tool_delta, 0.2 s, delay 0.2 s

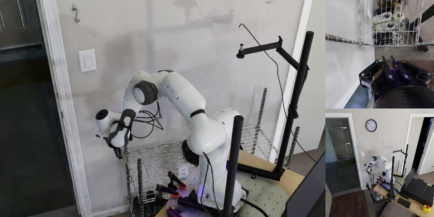R -238 1565 1610, 17 97 17, 31 11 -95, 24. Camera 1397, 0 61 79, 100 0 0

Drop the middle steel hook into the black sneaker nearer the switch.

R500508584490484501501
